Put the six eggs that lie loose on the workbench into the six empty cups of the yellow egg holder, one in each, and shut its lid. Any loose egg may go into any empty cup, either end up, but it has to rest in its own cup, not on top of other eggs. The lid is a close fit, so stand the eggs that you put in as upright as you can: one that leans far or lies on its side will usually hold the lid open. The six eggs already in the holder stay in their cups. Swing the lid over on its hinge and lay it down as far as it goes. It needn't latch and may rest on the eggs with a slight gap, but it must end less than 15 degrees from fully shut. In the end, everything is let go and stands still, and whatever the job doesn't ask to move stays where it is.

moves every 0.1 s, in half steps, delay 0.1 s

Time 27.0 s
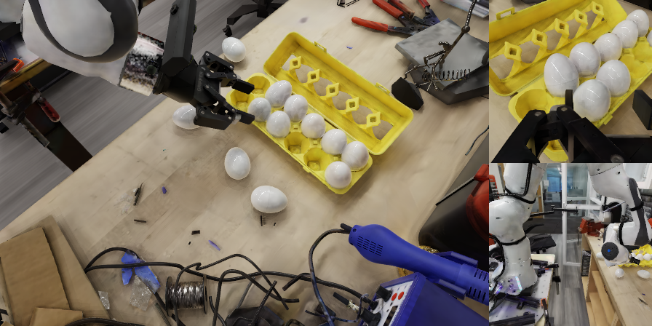C564 R507622338587549499500498400068e413488380

R318452513507490492500
R326472517508492494500
R365498524506494495500
R399516525505496496500
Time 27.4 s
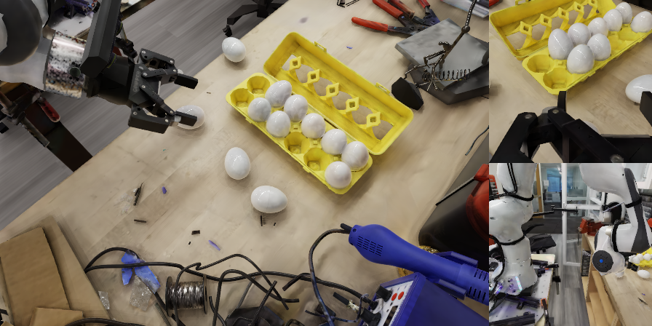C564 R483618336589546503504498400076e403482381

R442520526
R470524524
R486516521
R491508518
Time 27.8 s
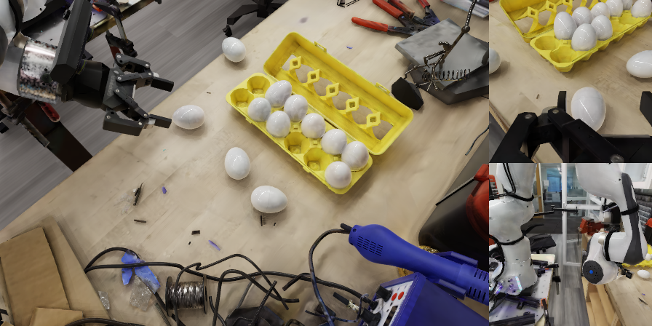C564 R474622337589545504505499400076e400482379

R493500511
R493494508
R494492505
R492492506
R492494506
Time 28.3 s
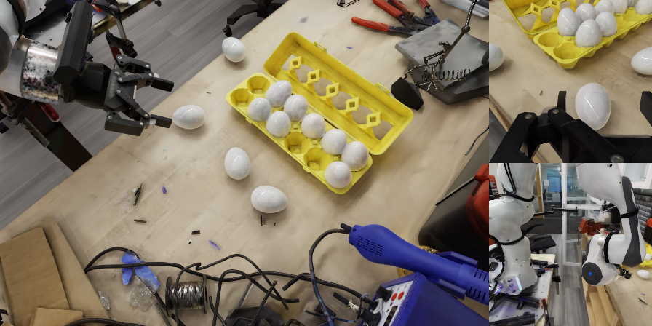C564 R474623338589545505506500400076e401483378

R495494507
R498494507
R499494508
R499494506
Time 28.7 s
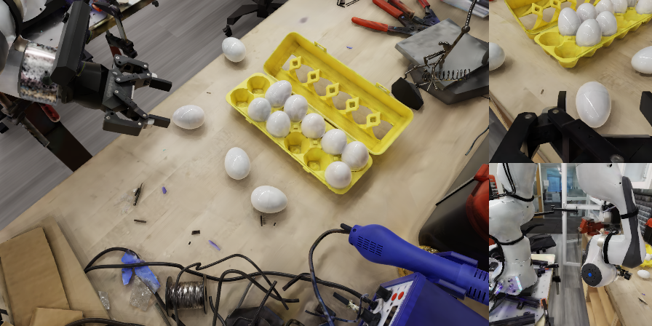C564 R473623339589545505506500400076e400483377

R500494503
R498494501
R499496498
hold
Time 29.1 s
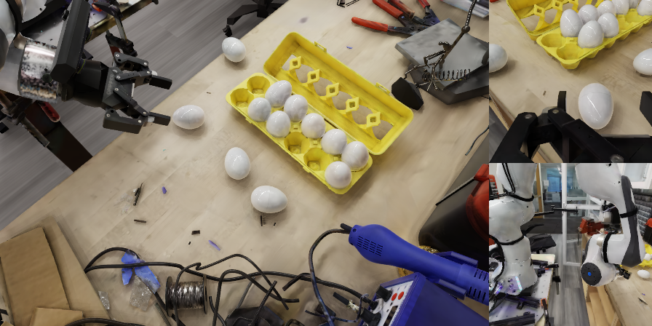C564 R473622339589545506506500400076e400483378

hold
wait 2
R506512501
R510520500
R521534501
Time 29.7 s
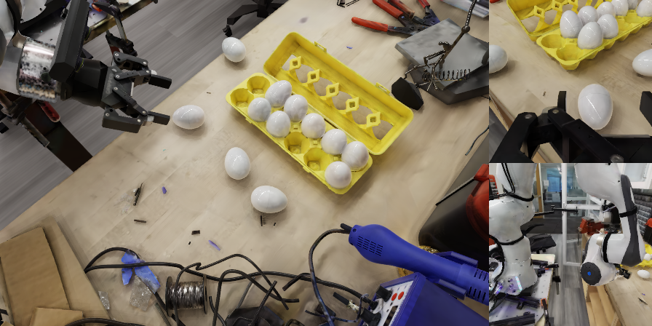C564 R473622339589545505506500400076e400483378

R530550499501502502500
R535558495
R538564490
R537562488
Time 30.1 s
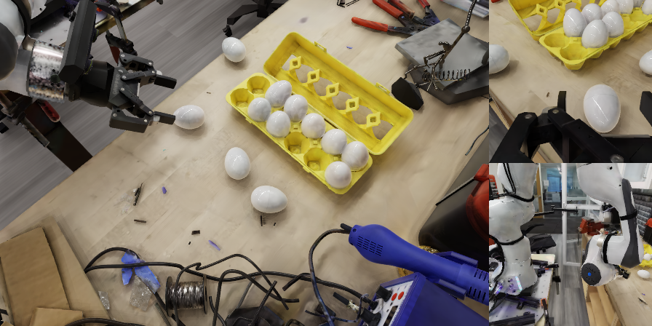C564 R475625341589544506506501400076e401484376

R534558488
R531550488
R530546489
R527540489
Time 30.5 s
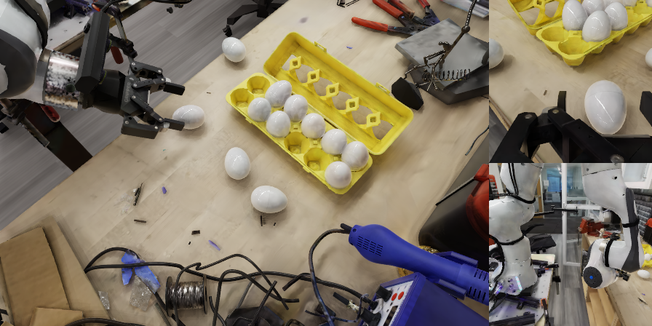C564 R478629341589544506506501400076e404488373

R522538490
R520534489
R518532491
R515528490
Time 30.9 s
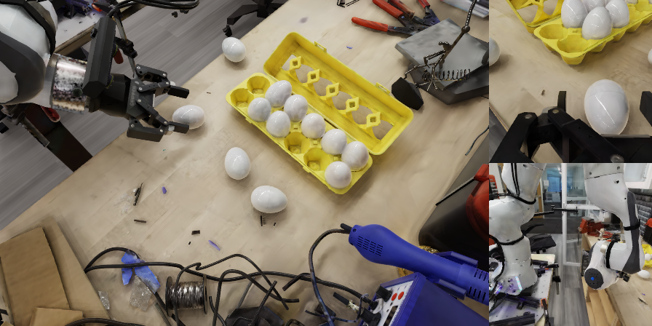C564 R480632341589544506506501400076e406490372

R514526492
R514526492497502503460
R514526492497502503460
R511524494497502503460
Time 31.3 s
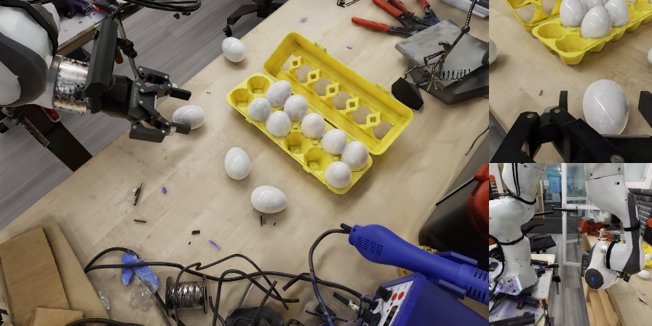C564 R481632340590544506506501400063e407491371

R506520495500502503460
R502512496500502503460
R496506495498500501460
R492494496500500503460
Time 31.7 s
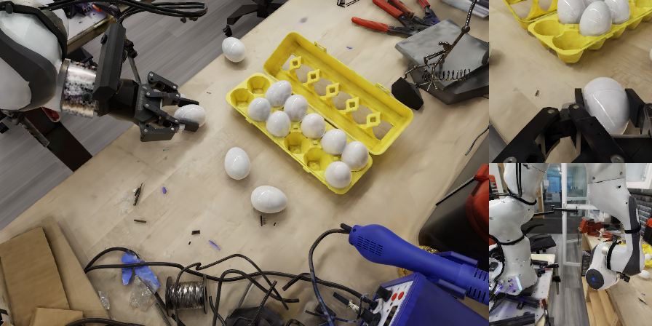C564 R483634340589545505505500400046e408492370

R492482496500500503460
R495462494498498504490
R501442492495496507490
R520422489483486517490
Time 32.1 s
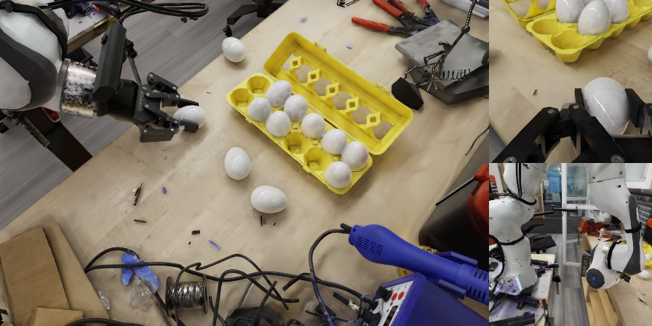C564 R482634339589546504505499400046e408491371

R537406488474474526490
R555404489466464538490
R565408488458458544490
R568422489454456548490
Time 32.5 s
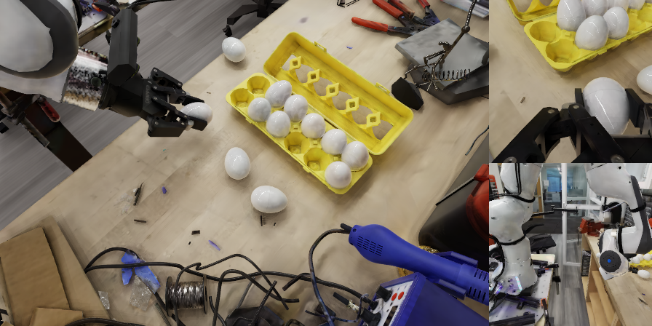C564 R488626336580559508520486403046e408486379

R567438487452456546490
R558454486456460544490
R553466483457462542490
R546476481460466540490
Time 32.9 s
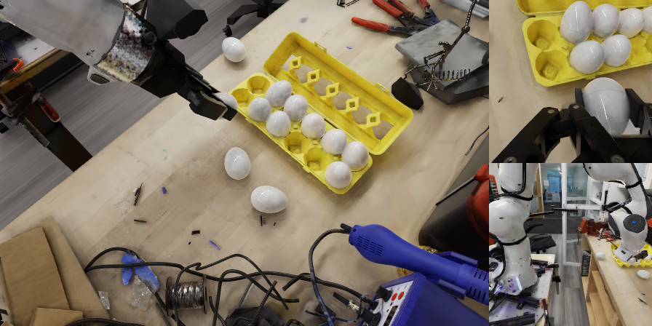C564 R500617333559581506550470419046e411482389

R543480480463468537490
R541488477465470536490
R538494477465470536490
R541498475462468539490
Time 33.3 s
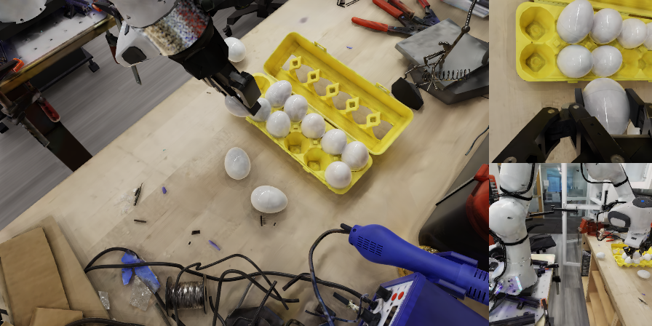C564 R506614332544590499568466435046e416483393

R543498473460468540490
R547500472456466544490
R551502471454462548490
R552506469452462552490
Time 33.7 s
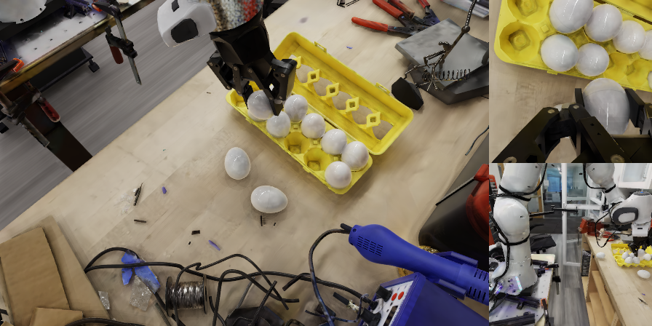C564 R515613329528595485585469458046e424487400

R551510464450462553490
R545514461453466550490
R540516457455468546490
R530518455461474541490
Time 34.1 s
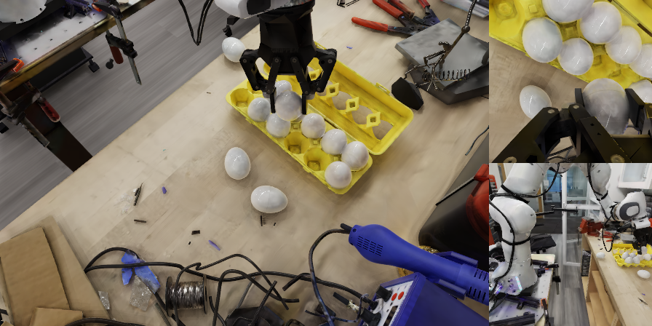C564 R525613328512593466597482484046e434495409

R520520455466480535490
R509520460476488527490
R497520464481494521490
R488510469487500516490
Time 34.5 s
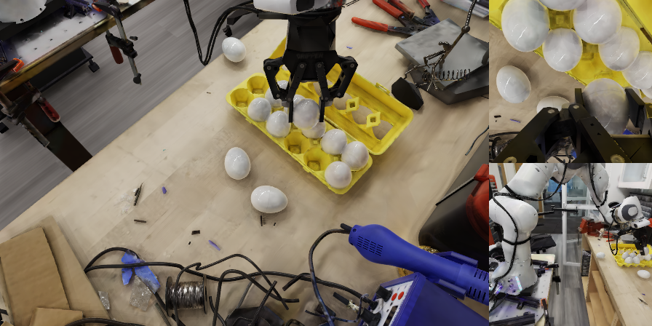C564 R531618326504588453600496500046e442504413

R483502473492504512490
R478494476493506508490
R476492480495506507490
R475492482498506507490
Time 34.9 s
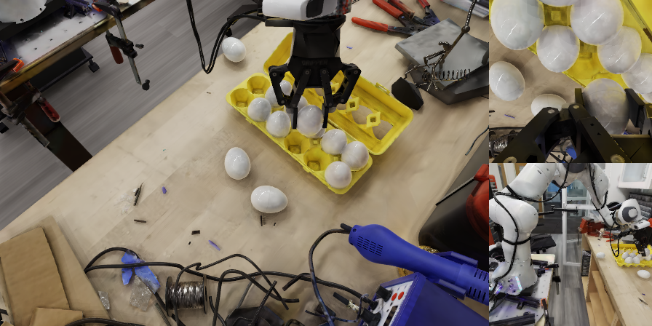C564 R532619324503587451600497502046e444507414

R473492483498506507490
R479494486498506504490
R485494491
R490496498
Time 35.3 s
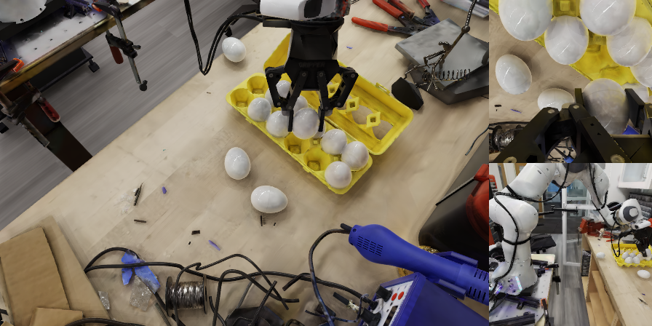C564 R530618322500586449600500500046e444507414

R496498501
R497498503
R498498504
R498498504
R498498504
R498500504
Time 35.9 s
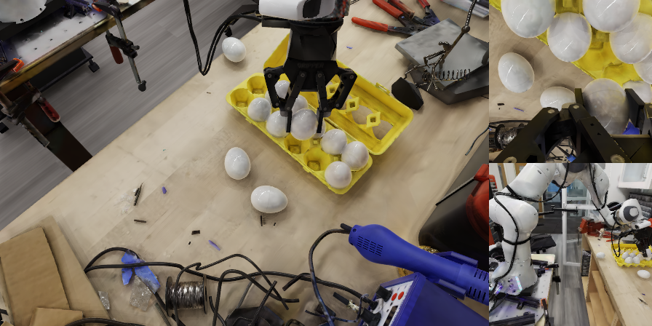C564 R529618322499586449600500499046e444507414

R498500504
R498502504
R498502504
R498504504
R498502504
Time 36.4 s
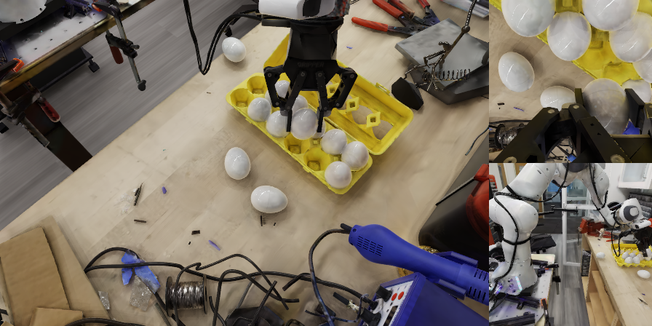C564 R529618322499586449600500498046e443507414

hold
hold
hold
hold
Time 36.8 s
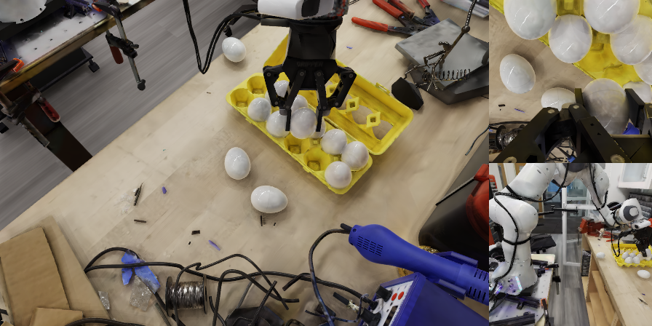C564 R529618323499586450600500498046e443506414

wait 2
R500510500
R498518501
R498526501
R502534499
R505536496
R508538494
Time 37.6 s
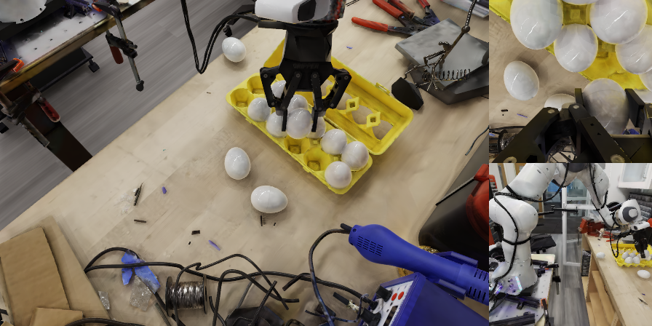C564 R527620324498587451600501498046e443506413

R510536490
R511534488
R511530488
R514526489496500495490
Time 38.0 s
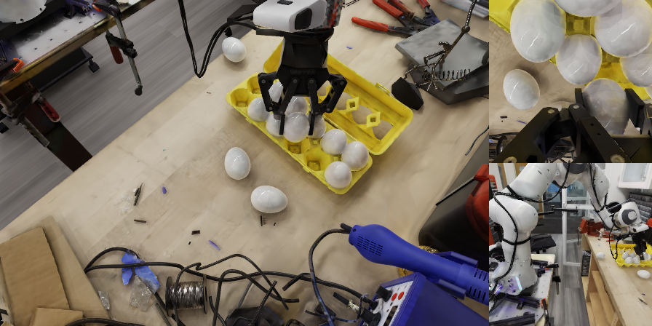C564 R527624324498587451600501499046e444508413

R514520489496500495490
R514516489
R512514490
R512514490
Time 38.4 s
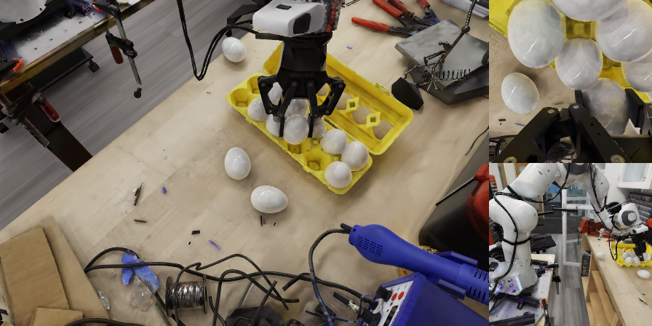C564 R527625324499587451600501499046e445509413

R512512490496502495514
R510510490497502497507
R508506491499502498507
R509502492
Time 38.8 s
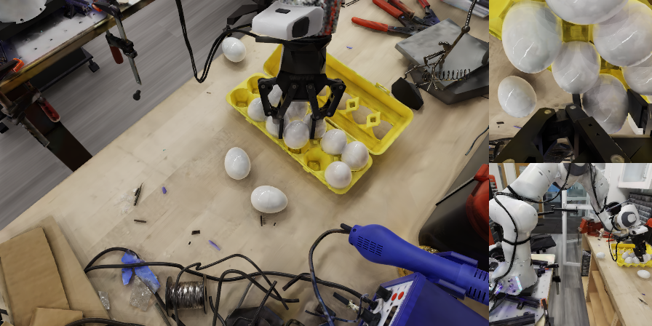C564 R527627324500587450600500499052e445510413

R509488495
R507478499
R500458503
R494440505
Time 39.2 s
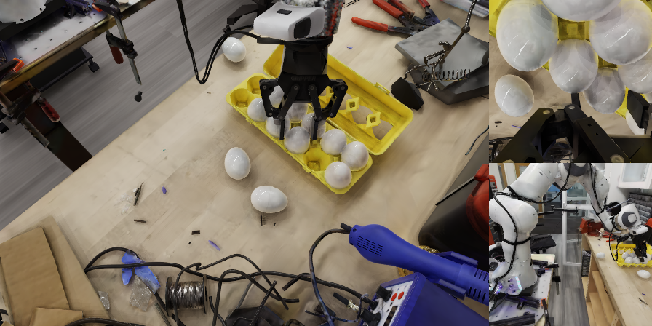C564 R528626323500587450600499499052e445510413

R467416506498496501523
R442396511497492503523
R395408507497484505521
R362424504497476505511
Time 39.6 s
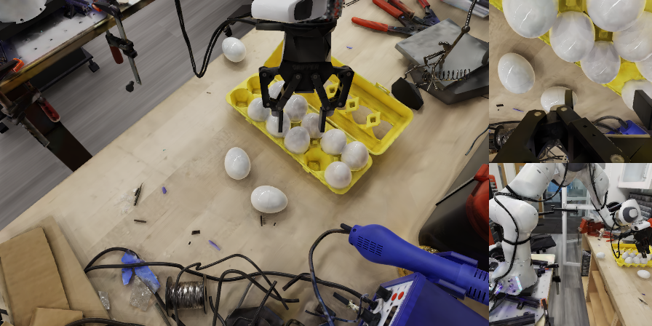C564 R527617321502585447600497500068e442505414

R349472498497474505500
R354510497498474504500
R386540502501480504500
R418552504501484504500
